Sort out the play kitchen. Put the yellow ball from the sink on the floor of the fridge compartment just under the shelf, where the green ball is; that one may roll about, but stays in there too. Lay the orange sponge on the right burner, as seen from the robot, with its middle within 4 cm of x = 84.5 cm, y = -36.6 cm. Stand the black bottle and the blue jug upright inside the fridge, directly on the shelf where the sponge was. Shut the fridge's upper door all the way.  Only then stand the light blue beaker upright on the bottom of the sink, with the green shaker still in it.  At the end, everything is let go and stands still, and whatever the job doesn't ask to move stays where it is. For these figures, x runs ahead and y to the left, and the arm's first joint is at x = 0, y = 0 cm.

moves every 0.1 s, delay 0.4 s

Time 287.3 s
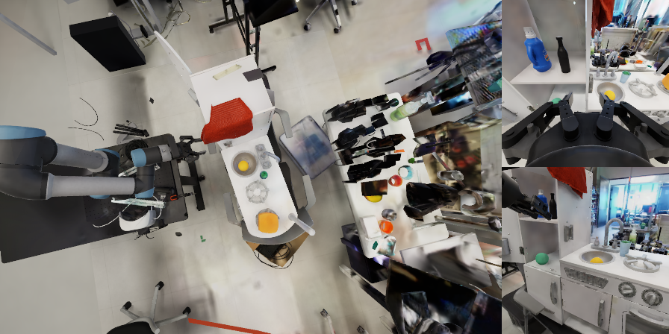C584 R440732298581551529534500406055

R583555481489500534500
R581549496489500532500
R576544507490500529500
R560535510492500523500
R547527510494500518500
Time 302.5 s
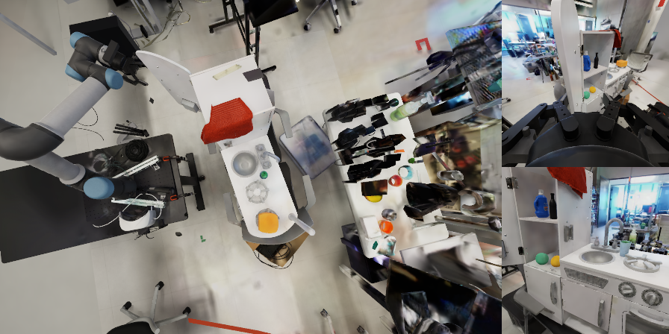C584 R377711378587537468465500406070

R521500393
R533500396500501500500
R543500399500502500500
R553500406500504500500
R560500413500506500500
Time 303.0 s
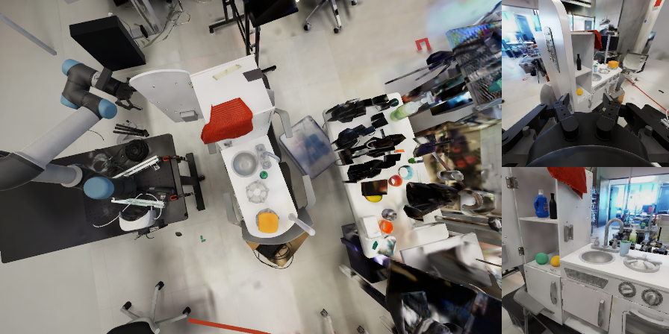C584 R375710347587537468465500406070

R566500424500508500500
R569500432500509500500
R572500444500509500500
R573500452500509500500
R572500463500508500500
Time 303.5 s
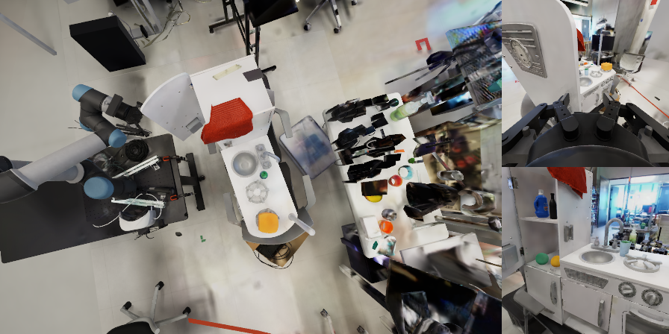C584 R389711318586537465463500407070

R571500470500507500500
R568500478500506500500
R565500484500505500500
R560500489500504500500
R556500493500504499500
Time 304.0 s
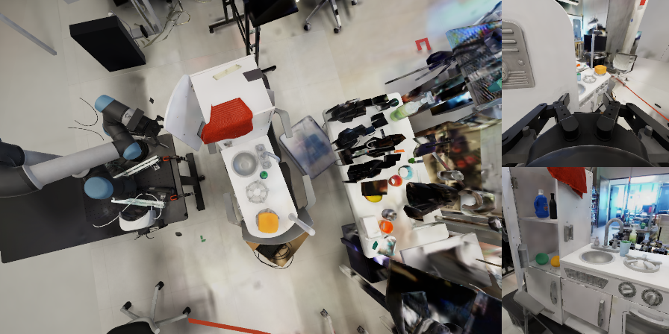C584 R408711303583537458455500411070

R551499497500503499500
R546499500500503499500
R540499501
R536499502500502500500
R530500503
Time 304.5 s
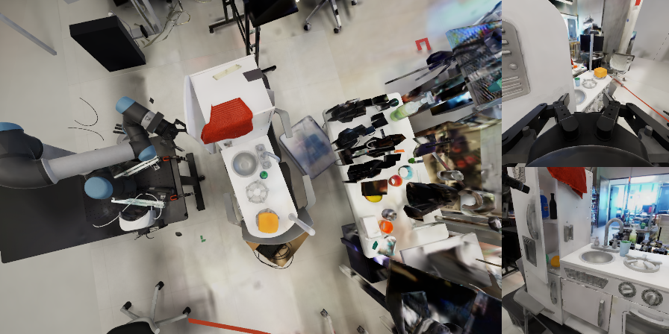C584 R427711299580537453450499413070

R525500503
R520500502500502500500
R516500502
R511500501
R507500500
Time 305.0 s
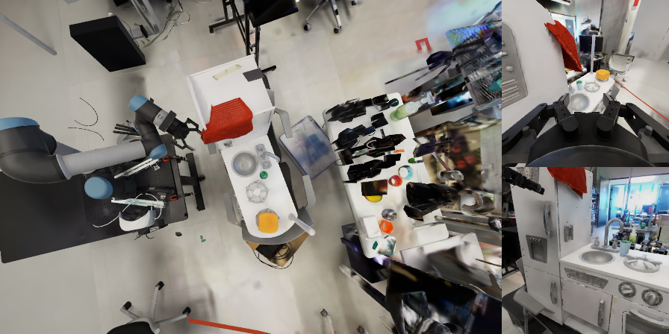C584 R441711299579537451448500415070

R504500499
R503500498
R502499498
R501499498
hold
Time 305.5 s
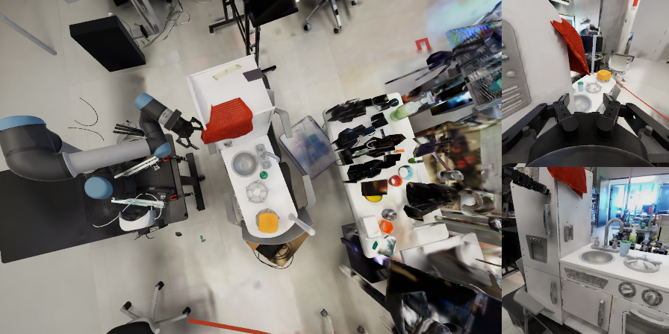C584 R445711300579537450447500415070

hold
hold
hold
hold
R490500495500499500495
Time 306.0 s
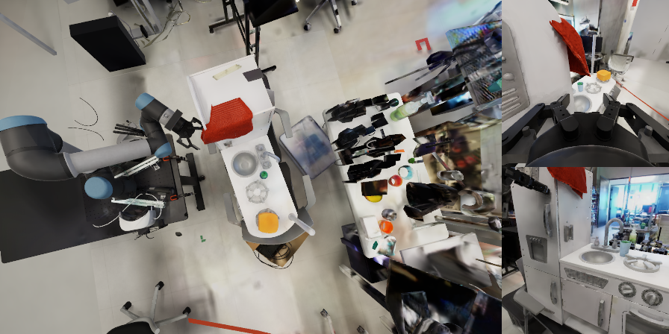C584 R446711300578537450446500416070

R482501489500499500495
R475503475501497502495
R471506463501494503490
R484509449502487506500
R498512439502481508500
R518516428503473511500
R533519420504467514504
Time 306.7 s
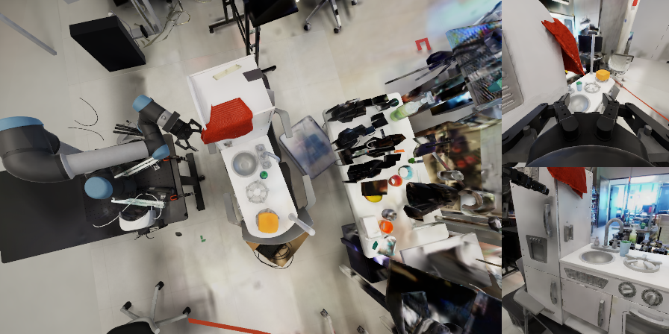C584 R442711297579537451447500415066

R548523420504463516505
R558526421504461517505
R569530432503462518505
R578533441503463518500
R587537458502467518500
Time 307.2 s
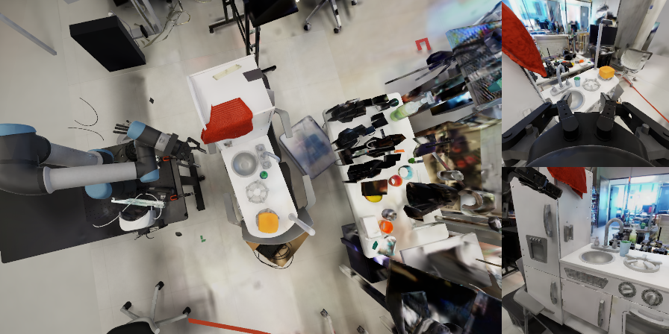C584 R444715278583547469466498406060

R593540472502470518500
R597542488500475517500
R598544500499478517500
R591541508499482515500
R584539513498485513500
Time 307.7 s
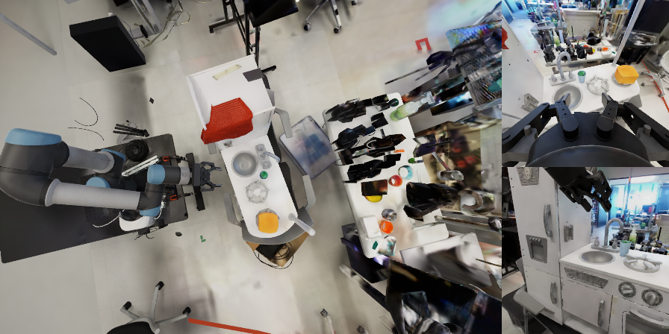C584 R463724260578562500502497400065

R566532514499488510500
R551525513499491508500
R533517510499494505500
R520511507499496503500
R510507505500498502500
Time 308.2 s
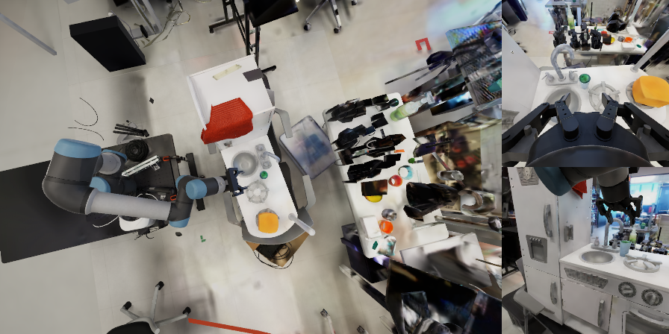C584 R494736258563575517527499404065

R505505504
R502504503
R501503503
R501502503
R500502502
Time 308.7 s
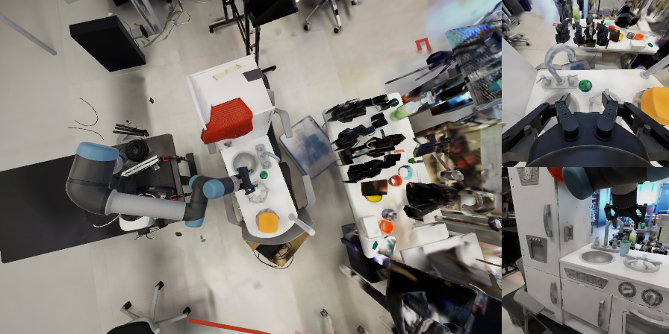C584 R504741260558579520533500406065

hold
hold
hold
hold
R506508502
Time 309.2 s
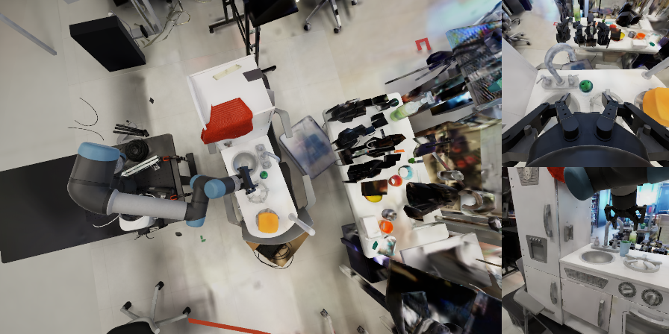C584 R505742261558579521533500406065

R512515503
R522528506
R530538509
R532540509
R532540510
R527534508
R522528507
R516521505
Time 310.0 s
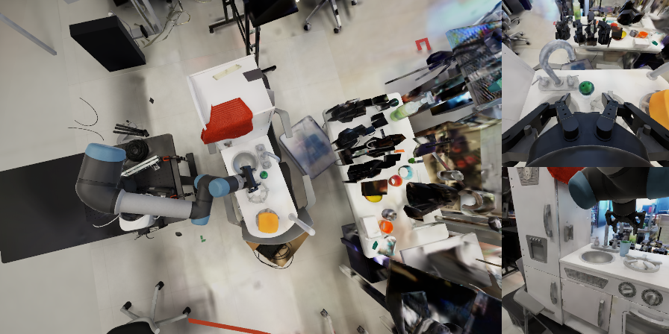C584 R509748263558579521533501406065

R512515503
R508509502
R505505501
R503502500
R502500500
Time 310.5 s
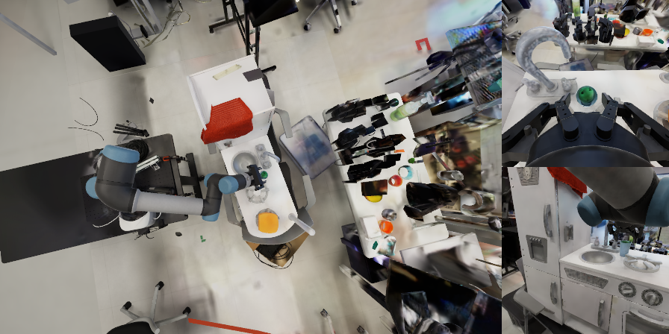C584 R516757265557579521534501406065

hold
hold
hold
hold
hold
